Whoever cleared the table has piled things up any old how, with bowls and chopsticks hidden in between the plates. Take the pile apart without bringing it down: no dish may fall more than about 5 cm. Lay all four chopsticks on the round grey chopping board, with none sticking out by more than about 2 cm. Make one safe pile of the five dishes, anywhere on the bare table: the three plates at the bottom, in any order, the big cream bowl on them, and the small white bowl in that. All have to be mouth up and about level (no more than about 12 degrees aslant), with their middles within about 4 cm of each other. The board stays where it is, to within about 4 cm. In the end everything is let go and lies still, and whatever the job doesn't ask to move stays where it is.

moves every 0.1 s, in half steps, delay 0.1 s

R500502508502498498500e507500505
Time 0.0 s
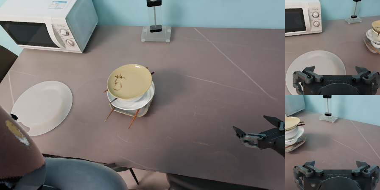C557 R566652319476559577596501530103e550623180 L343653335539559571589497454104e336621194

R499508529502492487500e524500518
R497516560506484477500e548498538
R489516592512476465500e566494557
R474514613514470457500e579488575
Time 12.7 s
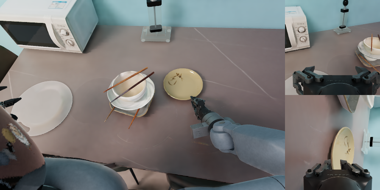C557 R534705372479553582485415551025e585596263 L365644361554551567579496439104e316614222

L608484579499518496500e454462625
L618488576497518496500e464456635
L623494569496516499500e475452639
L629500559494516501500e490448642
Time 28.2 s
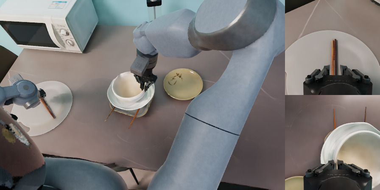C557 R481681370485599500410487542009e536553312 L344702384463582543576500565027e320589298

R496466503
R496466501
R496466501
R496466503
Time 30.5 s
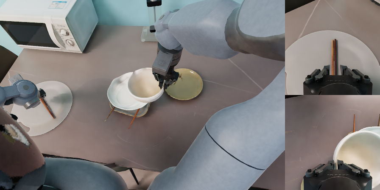C557 R506665355489599505409488540009e544536288 L344702384463582543576500565027e320589298

R541494403498500509492e521472415
R518498434497500507492e512484445
R506500468e504494477
R498500490
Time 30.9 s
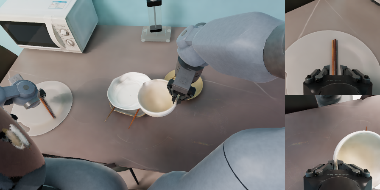C557 R512664342485599504410485540009e548532275 L344702384463582543576500565027e320589298

hold
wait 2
R507520495e501504508
R526570489500504498492e504516530
R547624471500506498492e508532555
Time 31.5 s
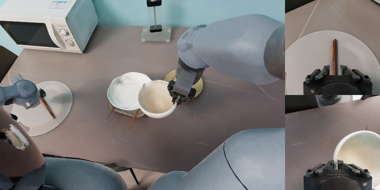C557 R514669342486599506410484541009e548534278 L344702384463582543576500565027e320589298

R551646446e510544565
R538632432496498501492e509544559
R520586445496496503492e506532542
R507536470e503514518
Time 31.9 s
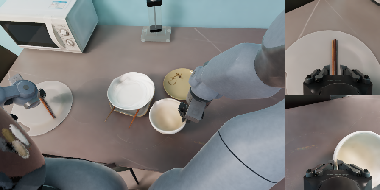C557 R522694332485599505410484540009e550540287 L344702384463582543576500565027e320589298

R501508494
hold
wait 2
R500514498
R498526498
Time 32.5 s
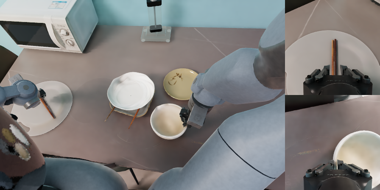C557 R522696332485599505410484540009e550542290 L344702384463582543576500565027e320589298

R500528498502500500492
R500518500
R497512496
R497508496498500500514
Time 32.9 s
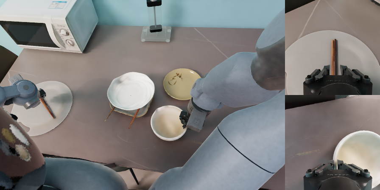C557 R522700332485599506410484540009e551544292 L344702384463582543576500565027e320589298

R498504498498500500510
R500502500500500500507
hold
R504490497
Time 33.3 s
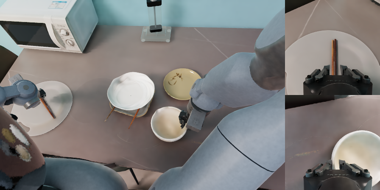C557 R522700332485599506410484540017e551544292 L344702384463582543576500565027e320589298

R505480495
R507472497
R507472495
R507474497
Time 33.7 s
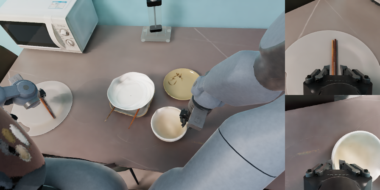C557 R523695332484599506410483540017e551541288 L344702384463582543576500565027e320589298

R505474495
R503472495
R504472497
R506474497500500498509
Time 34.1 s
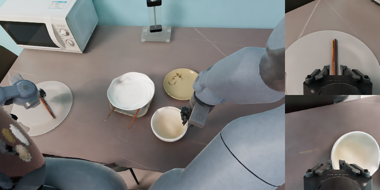C557 R523690331484599506410483540017e550538284 L344702384463582543576500565027e320589298

R506474497500500498509
R503484495498500500506
R504494497
R504500499
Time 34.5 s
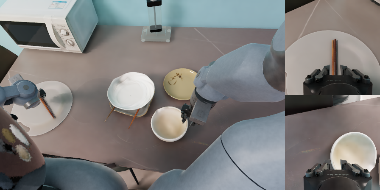C557 R523686331484599505410483540026e549535282 L344702384463582543576500565027e320589298

hold
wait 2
R494502509502500502500e501504504
R470506538508498513500e507516517
R441510574515496528500e518534531
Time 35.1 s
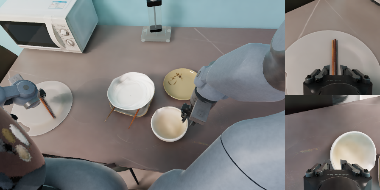C557 R520687334480598508410478539026e550538284 L344702384463582543576500565027e320589298

R425510601521496537500e524550542
R415504613525496544500e527560548
R417494613527496546500e529566545
R432486602525498544500e528566540
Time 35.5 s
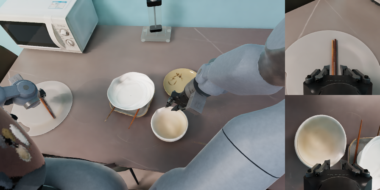C557 R502686356450584523421445529026e554548291 L344702384463582543576500565027e320589298

R447480585521498539500e524562532
R467484563518500529500e520550523
R483490538512500518500e512532512
R497498515503500507500e505514505
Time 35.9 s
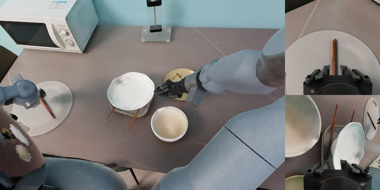C557 R493683369433567532436426520026e558557296 L344702384463582543576500565027e320589298

R501500504
hold
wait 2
R492510501
R487522505
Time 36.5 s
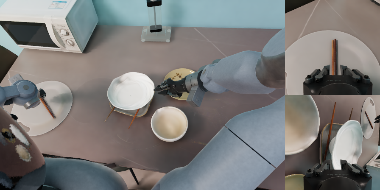C557 R493683370432566532437425520026e559559298 L344702384463582543576500565027e320589298

R487526506
R485522509
R481520510
R481520510
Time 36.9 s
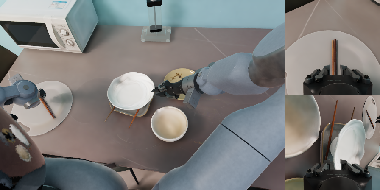C557 R490688372432566532437425520026e557562301 L344702384463582543576500565027e320589298

R483518509
R483516509
R487512506
R494508503500500498474
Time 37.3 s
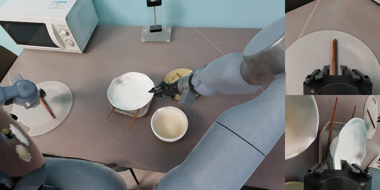C557 R486691373432566532437425520026e555564305 L344702384463582543576500565027e320589298

R500502502500500498474
R498500502500500500485
R502502500
hold
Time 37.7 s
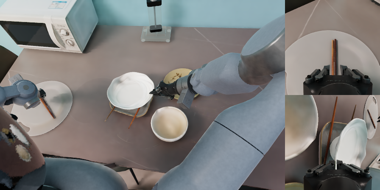C557 R486691373432566532437425521005e555564305 L344702384463582543576500565027e320589298

hold
R502490500
R502480500
R500470500
R494462503
R491460506
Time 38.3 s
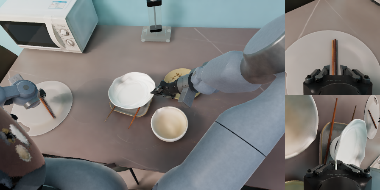C557 R487688373433568531435427521005e555561303 L344702384463582543576500565027e320589298

R493462503
R494464501
R493474503
R493484503
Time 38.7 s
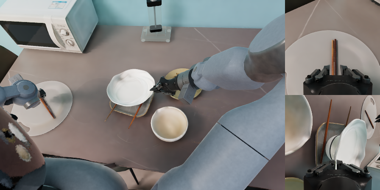C557 R487683373433567531436426521005e555558301 L344702384463582543576500565027e320589298

R494490503
R493488503
R493488503
R494488503
R494492503
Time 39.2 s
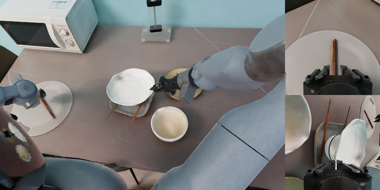C557 R487682373433567531436426521005e555558301 L344702384463582543576500565027e320589298

R494494503
R496496501
hold
hold
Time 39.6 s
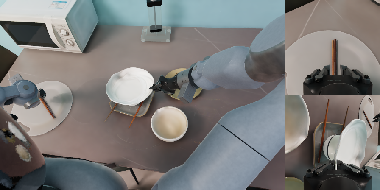C557 R487682373432567532437426521005e557559299 L344702384463582543576500565027e320589298

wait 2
R527506513502510502496e511506494
R601524542509536502496e538522475
R698556557510568500496e565542453
R759582535507582497496e574554439
R750584496505574493496e564552439
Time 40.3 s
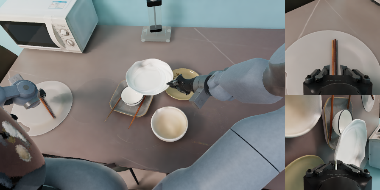C557 R521690383451562561450423539005e565564293 L344702384463582543576500565027e320589298

R671562478501548494496e541534458
R566528486499518496496e515514483
R508504500
hold
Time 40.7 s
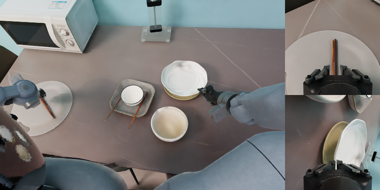C557 R542697380467563570457424548005e572570286 L344702384463582543576500565027e320589298

hold
hold
R495510495500508500496
R488520490500516500496
R481520485498514502496
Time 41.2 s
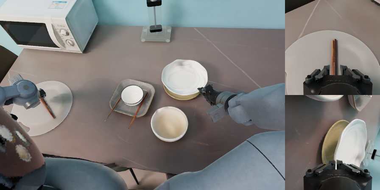C557 R542699380472563573460424550005e572571287 L344702384463582543576500565027e320589298

R486524488498506502496
R495528497
R502524500
R504516501
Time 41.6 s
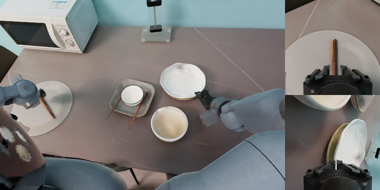C557 R540704378473563573462424552005e573574288 L344702384463582543576500565027e320589298

R501510504
R502506502500502500514
R502502502500502500514
R502504500500500498511
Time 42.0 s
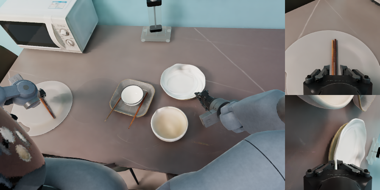C557 R539705380473562574463423552015e572575289 L344702384463582543576500565027e320589298

R503506495
R506498487
R508492476
R509488474
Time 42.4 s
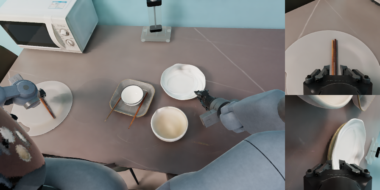C557 R540703378474562574462423551018e573574287 L344702384463582543576500565027e320589298

R508486476
R506482479
R505482481
R503482485
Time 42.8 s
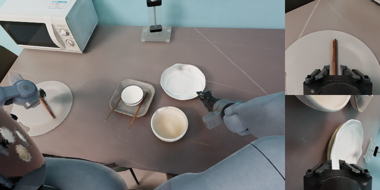C557 R541698375474562574462423551018e574570283 L344702384463582543576500565027e320589298

R504482487
R502478489498500500508
R504478489498500500508
R504478489498500500506
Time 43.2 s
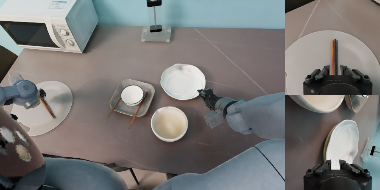C557 R542693374474562574462423551024e574566280 L344702384463582543576500565027e320589298

R502490489
R500502492
R500508492
R503508493
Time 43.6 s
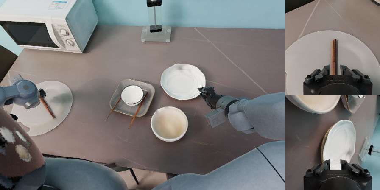C557 R542691374473562574463423551025e574564278 L344702384463582543576500565027e320589298

R503508493
R503508493
R501506494
R501504496
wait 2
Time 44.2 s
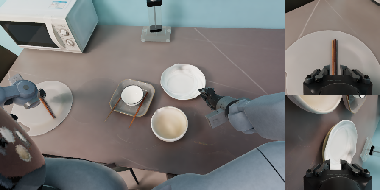C557 R542692373474563573462423552025e573563279 L344702384463582543576500565027e320589298

hold
R495500505498498498500e495496507
R477500519491490494500e481484528
R450494540484478489500e457470555
R422490553479466484500e437462577
R396492552474458478500e417462591
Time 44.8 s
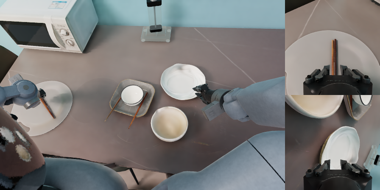C557 R532693378469574560449434555025e564559288 L344702384463582543576500565027e320589298

R368494543469452475500e400466598
R344496525467448474500e388474596
R334498506469446473500e382484589
R341500489473448477500e386494576
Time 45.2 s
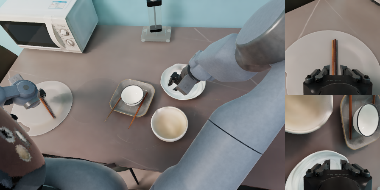C557 R502693380468591526420460544025e544554306 L344702384463582543576500565027e320589298

R359500477478454480500e397502560
R392500475483462483500e421506543
R432500486490476492500e452506525
R475500499498492498500e481502510
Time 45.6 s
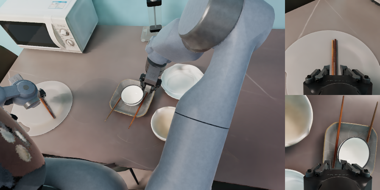C557 R479693375475597505406475524025e528554316 L344702384463582543576500565027e320589298

hold
hold
R496498503
R496498503
R498498502
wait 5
R498510500
R496522501
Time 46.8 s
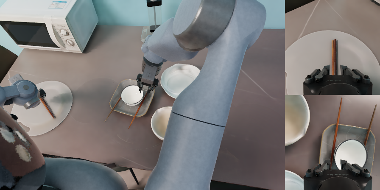C557 R479694376475597506406474524025e526555318 L344702384463582543576500565027e320589298

R494532499
R494532499e525536512
R494528499e530538509
R491526498
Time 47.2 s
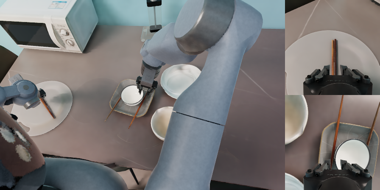C557 R478699376475597506406475524025e527559320 L344702384463582543576500565027e320589298

R492528500
R496518499500500498475
R498506498500500498475e520518500
R500500498500500500485e528516497
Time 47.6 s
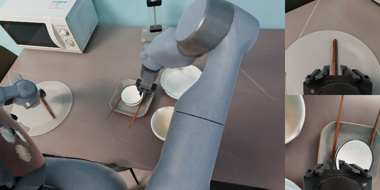C557 R477702376477597506406476523003e529563321 L344702384463582543576500565027e320589298

R499502496
R497502496
R497500496
R499488496
R499476496e521496490
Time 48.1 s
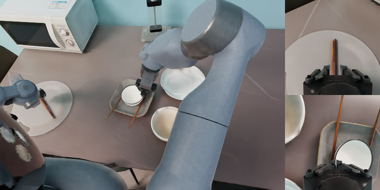C557 R477702376476597506406475524003e532564320 L344702384463582543576500565027e320589298

R498470502e522496488
R498470502
R498470500
R498470502
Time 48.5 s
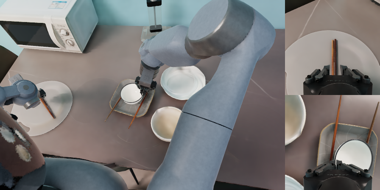C557 R477697376476597506406475524003e534562318 L344702384463582543576500565027e320589298

R498470502
R500468500
R500470500
R500482502
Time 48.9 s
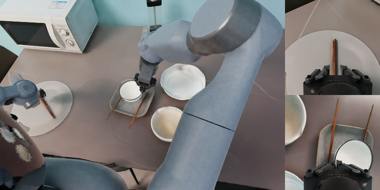C557 R477691376476597506406475524003e535559317 L344702384463582543576500565027e320589298

R500494502
R500498500
hold
R526490495500500498498e514490487
R588468480503502493498e544468453
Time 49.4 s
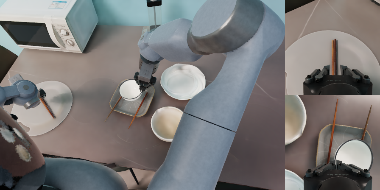C557 R478690375476597505406475524003e539556312 L344702384463582543576500565027e320589298

R656446451504506489498e582446407
R680436409502506489498e607444366
R655444373499504496498e615460340
R603460353497500505498e607486334
